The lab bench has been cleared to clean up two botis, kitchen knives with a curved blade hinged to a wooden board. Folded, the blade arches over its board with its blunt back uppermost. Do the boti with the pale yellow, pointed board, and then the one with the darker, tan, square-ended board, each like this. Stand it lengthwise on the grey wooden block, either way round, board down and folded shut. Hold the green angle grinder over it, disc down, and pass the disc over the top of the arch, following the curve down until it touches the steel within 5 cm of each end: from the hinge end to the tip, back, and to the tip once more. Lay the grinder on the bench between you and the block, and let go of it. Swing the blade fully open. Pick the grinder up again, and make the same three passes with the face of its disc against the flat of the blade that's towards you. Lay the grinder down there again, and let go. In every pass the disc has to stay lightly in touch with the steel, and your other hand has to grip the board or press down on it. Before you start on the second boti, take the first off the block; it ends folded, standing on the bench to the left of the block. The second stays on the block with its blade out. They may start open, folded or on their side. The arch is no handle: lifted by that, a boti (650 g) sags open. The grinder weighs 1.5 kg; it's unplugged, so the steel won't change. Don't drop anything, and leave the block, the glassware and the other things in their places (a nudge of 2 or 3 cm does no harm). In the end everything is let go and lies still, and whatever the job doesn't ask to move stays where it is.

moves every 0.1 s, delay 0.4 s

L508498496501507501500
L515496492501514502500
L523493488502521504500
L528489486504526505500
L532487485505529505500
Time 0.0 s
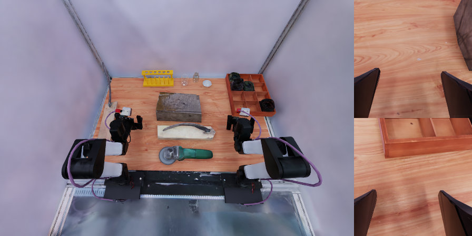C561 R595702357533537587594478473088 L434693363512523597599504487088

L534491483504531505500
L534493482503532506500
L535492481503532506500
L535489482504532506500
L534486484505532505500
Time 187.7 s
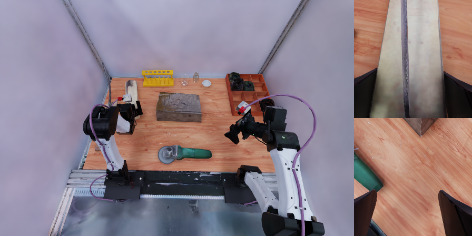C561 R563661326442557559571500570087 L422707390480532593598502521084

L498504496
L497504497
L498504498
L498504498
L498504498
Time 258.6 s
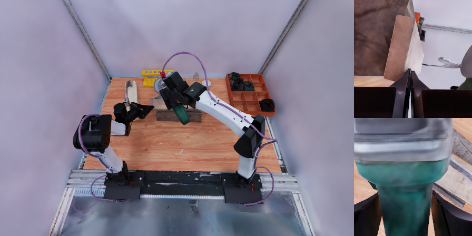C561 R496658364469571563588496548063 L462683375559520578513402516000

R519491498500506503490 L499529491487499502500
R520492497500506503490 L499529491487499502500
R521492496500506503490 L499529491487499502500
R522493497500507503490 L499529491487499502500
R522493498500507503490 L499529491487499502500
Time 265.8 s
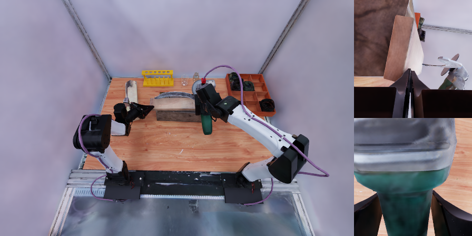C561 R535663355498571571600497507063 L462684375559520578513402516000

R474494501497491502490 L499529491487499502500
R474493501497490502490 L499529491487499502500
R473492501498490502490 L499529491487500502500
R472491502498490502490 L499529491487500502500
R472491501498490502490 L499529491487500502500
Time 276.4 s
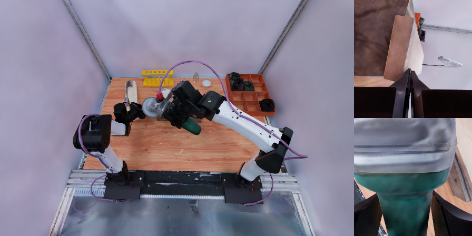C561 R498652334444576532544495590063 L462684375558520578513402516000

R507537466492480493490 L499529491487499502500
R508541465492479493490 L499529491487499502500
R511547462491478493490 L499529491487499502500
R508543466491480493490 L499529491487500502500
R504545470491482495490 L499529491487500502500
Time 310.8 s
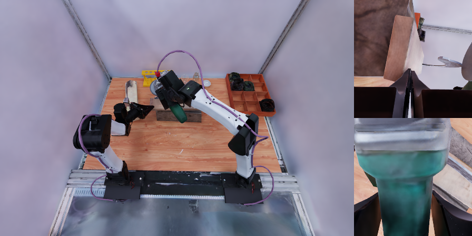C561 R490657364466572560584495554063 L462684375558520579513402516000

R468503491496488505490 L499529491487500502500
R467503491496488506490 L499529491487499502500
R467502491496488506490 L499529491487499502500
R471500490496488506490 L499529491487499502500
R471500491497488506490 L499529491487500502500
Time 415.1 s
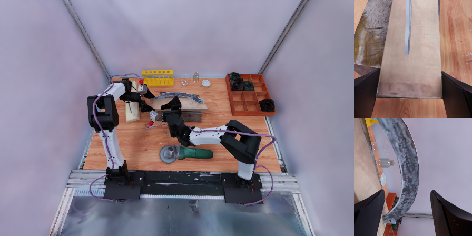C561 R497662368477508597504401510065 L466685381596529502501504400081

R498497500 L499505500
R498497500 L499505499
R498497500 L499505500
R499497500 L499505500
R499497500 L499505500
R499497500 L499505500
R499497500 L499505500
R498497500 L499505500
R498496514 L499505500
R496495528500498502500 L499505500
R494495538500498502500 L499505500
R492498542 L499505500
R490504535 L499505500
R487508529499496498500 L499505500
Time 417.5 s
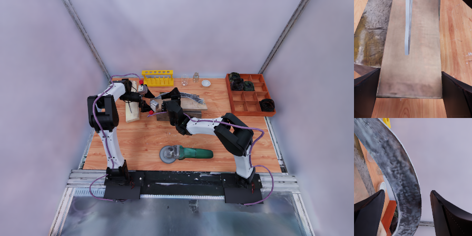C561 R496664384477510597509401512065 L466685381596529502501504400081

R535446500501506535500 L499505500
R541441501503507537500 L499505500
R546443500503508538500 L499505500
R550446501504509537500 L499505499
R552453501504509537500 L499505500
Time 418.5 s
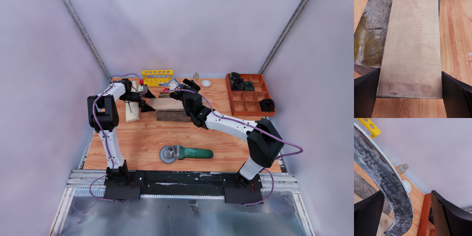C561 R514646383479507598568429520066 L466685381596529502501504400081

R559481503502510534500 L499505500
R559485502501510534500 L499505500
R558490503501510533500 L499505500
R557494502501509533500 L499505500
R554499502501509533500 L499505500
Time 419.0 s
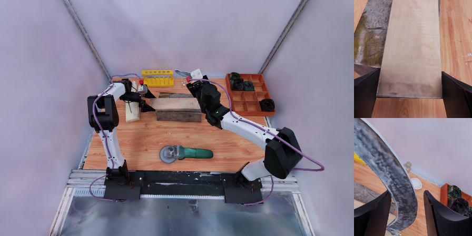C561 R529640383483503598590461517046 L466685381596529502502502400081

R552502502501508533500 L499505500
R548505502502507533500 L499504500
R546507502502507533500 L498504500
R544510502503507533500 L498504500
R543512502503507532500 L498504500
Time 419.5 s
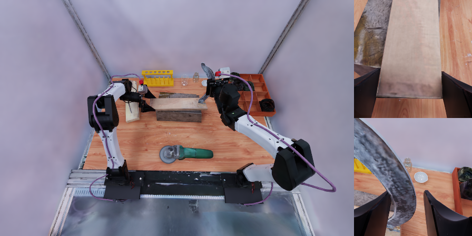C561 R547641383489502599599497511046 L466685381596528503502502400081

R540514502504507532500 L499504500
R539516502504507532500 L499503500
R536518502505507532500 L499503501
R533520504505506532500 L499503501
R529520504505505530500 L499503501
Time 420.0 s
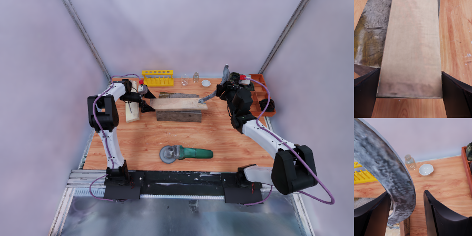C561 R561649383494503600594534505046 L466686381596528502502502400081

R525518504505505527500 L499503501
R521515503505504523500 L499503501
R517514502505503520500 L499503501
R515513501504503517500 L498503501
R518518501502504516500 L498503501
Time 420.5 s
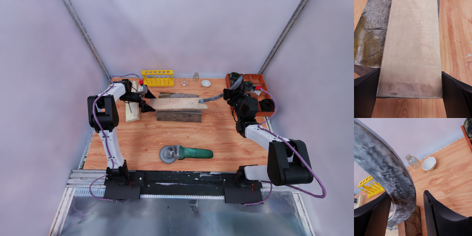C561 R571660383498503600576565499046 L466685381596528502502503400081

R518518500499505510500 L498504501
R519517500497506506500 L499503501
R517509499495508497517 L499503501
R515501499495509489517 L499503501
R513500492495508488513 L499503501
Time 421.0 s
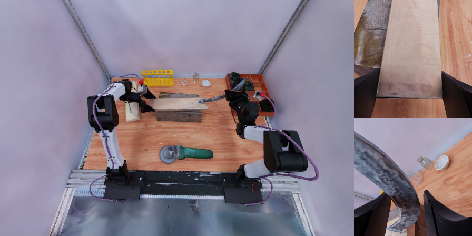C561 R572662384495495600558581507046 L466685381596528502502503400081

R508494486497506488500 L499504501
R505498476498504491500 L498503501
R503508470496503493500 L499504501
R501515468495502495500 L499503501
R500514475495501496500 L498504501
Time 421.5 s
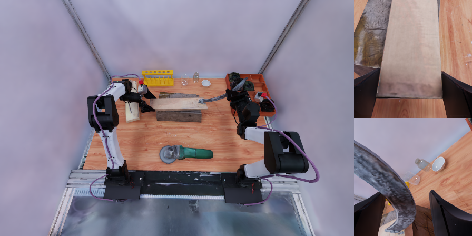C561 R575661383499496600560580503062 L466685381596528502502503400081

R498512480496500496500 L499504501
R497512484496499496500 L499504501
R496513485496498496500 L498503501
R496513487496498495500 L499504501
R495512488496498495500 L499503501
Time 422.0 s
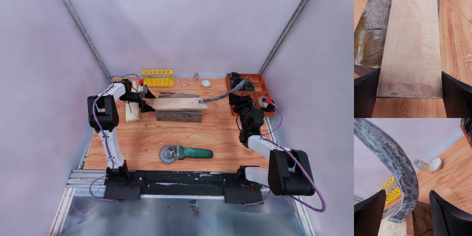C561 R576659373502495600563577502062 L466685381596528502502503400081

R495512489496498495500 L498503501
R495512488496497496500 L499503501
R495512489496497496500 L499503501
R495513492496497496500 L498504501
R495513495496498496500 L498504501
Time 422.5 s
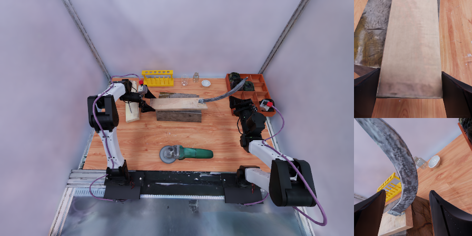C561 R576659368502495600564577502062 L466685381596528502502503400081

R496513497496498496500 L499503501
R496513498496498497500 L498504501
R496512498496498497500 L499503501
R496512498496498497500 L499504501
R496511498497498497500 L498503501
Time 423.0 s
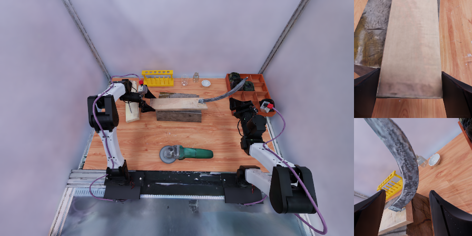C561 R576659366502495600565576503062 L466685381596528502502503400081

R497507499498498498500 L499504501
R498504500 L499504501
R499501500 L499503501
L499503501
L499504501
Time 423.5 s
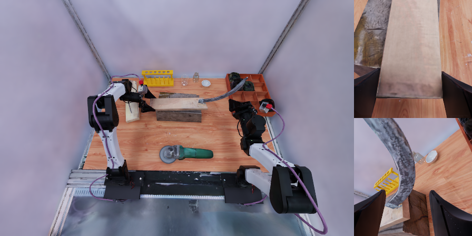C561 R576661365501498600566575501062 L466685381596528502502503400081

L499504501
R492502492500495496526 L498503501
R484504483500489491526 L498504501
R476506476501483487519 L499503501
R470503473502478484500 L499503501
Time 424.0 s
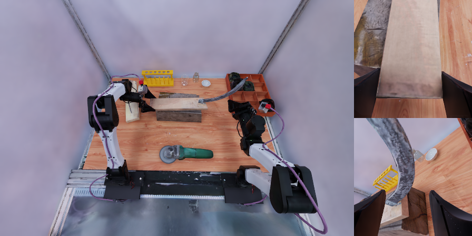C561 R575662365499498600567574502062 L466685381596528502502503400081

R467505473502476483500 L499503501
R466509474500475482500 L499503501
R466511473500475481500 L498504501
R466513472500475481500 L499503501
R465514471499474481500 L498503501
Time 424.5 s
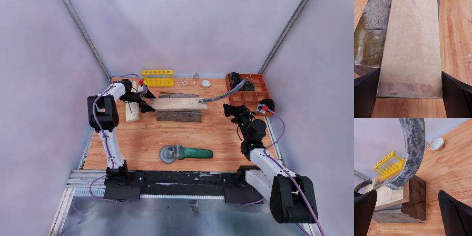C561 R569663359484498599574566513087 L466685381596528502502503400081

R466514471499474481500 L499503501
R466515471499475481500 L498503501
R467512471500475481500 L499504500
R467507472501475482500 L498503501
R469502474502475482500 L498504501
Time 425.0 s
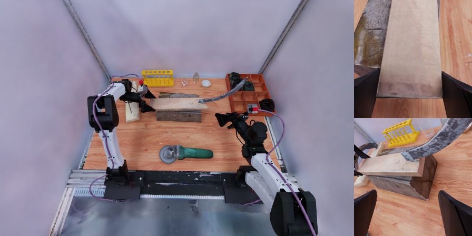C561 R557666349456503590579549537087 L466685381596528502502503400081

R470499475503476482500 L499503501
R471500475503476482500 L499503501
R471501474503476482500 L498504501
R472502474503476482500 L498503501
R473503474503477482500 L499503501
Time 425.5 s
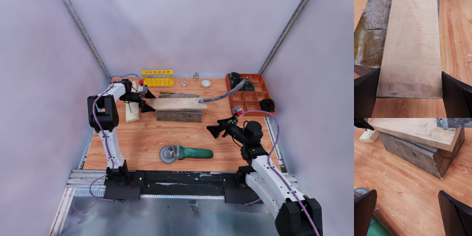C561 R545673338433517572573534560087 L466685381596528502502503400081

R473503474502477482500 L499503501
R475505475502478482500 L499504501
R476504477502479482500 L498504501
R477503479503480482500 L498503501
R477504479503480482500 L499503501
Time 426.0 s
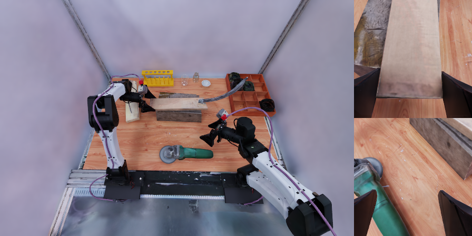C561 R533674328418531549555518581087 L466685381596528502502503400081

R478502480504481483500 L499504501
R481501483504483485500 L499504501
R486500488504487487500 L498504501
R490499492504490489500 L499503501
R491497494503492491500 L499503501
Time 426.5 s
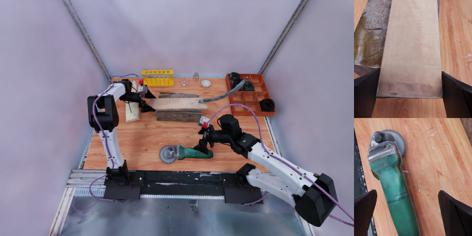C561 R522679317416549522530509595087 L466685381596528502502503400081

R492496495503493493500 L499503501
R493494497502494494500 L498503501
R494493498502496496500 L499504500
R493493499502496496500 L499504501
R493493498502496496500 L498503501
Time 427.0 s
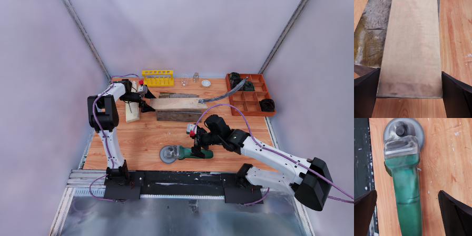C561 R516682310421561507512504599087 L466685381596528502502503400081

R492493498502496496500 L499503501
R494492500502497498500 L499503501
R496491502 L498503501
R498491503 L499503501
R498490504 L499504501
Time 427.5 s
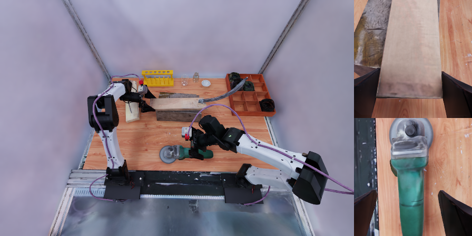C561 R514683308425566502505503600087 L466685381596528502502503400081

R498490504 L499504501
R498490504 L498503501
R498491504 L499503501
R499495502 L499503501
R500498501 L498503501
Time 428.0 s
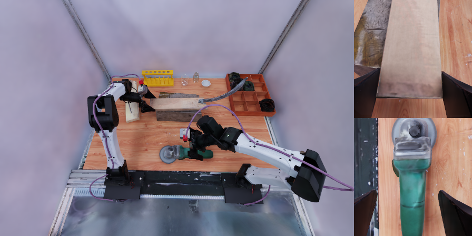C561 R513683307426568500502502600087 L466685381596528502502503400081

L499503501
L499504501
L499503500
L499503501
R500514500 L498503501
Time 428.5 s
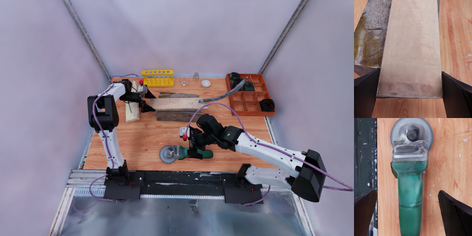C561 R513681308426567501502501600087 L466685381596528502502503400081

R501528500500501500500 L498503501
R501542499 L499503501
R503554498 L499503501
R501541499 L499503501
R498532502502501502500 L498503501
R496525503503501504500 L499503501
R497521502502501503500 L499503501
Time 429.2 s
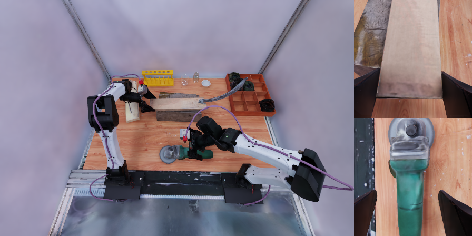C561 R514687308427568501503501600087 L466685381596528502502503400081

R499525499 L499504501
R499522499 L498503501
R500521499 L498504501
R502521497 L499504501
R501518497 L498503501
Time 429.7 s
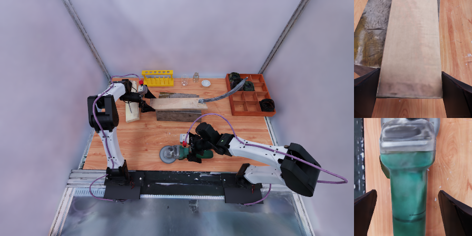C561 R514698308427568502503501600087 L466685381596528502502503400081

R501514497 L499503501
R502515497 L499503501
R503515496 L499503501
R503514495 L499503501
R504516495 L499504501
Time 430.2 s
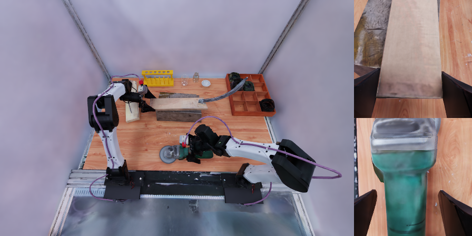C561 R513703309427568502503500600087 L466685381596528502502503400081

R504515495 L498503501
R504515495 L499503501
R505513494 L498503501
R504509495 L499503501
R504508495 L499504501
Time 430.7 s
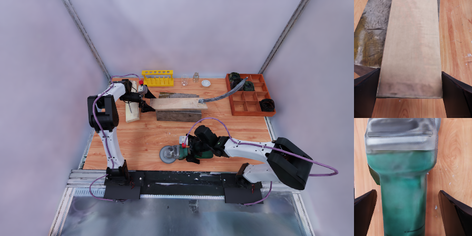C561 R512706309426567503503499600087 L466685381596528502502503400081

R505509494 L499503501
R505509494 L499503501
R505508495 L498503501
R502504497 L498503501
L499503501
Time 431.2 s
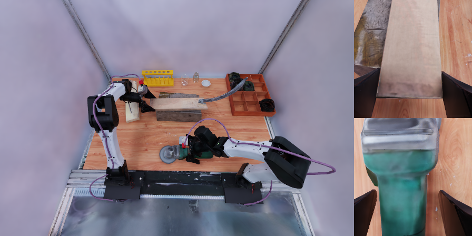C561 R512707309426567503503499600087 L466685381596528502502503400081

L499504500
L498503501
L499503501
L499503501
L498503501
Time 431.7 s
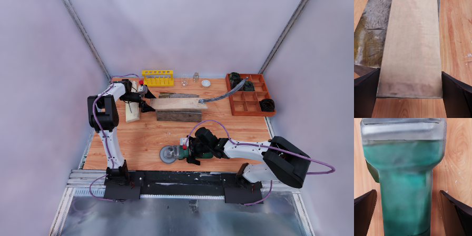C561 R514709308426568503504500600087 L466685381596528502502503400081

L498503501
L499503501
L499503501
L498503501
L498503501
L499503501
L499503501
L498503501
L498504501
L499503501
R501501499500500500460 L499503501
R501501499500500500460 L498503501
R501501499500500500460 L498503501
R500500499499500500460 L499503501
R500500499499500500460 L499503501
R500500499499500500460 L499503501
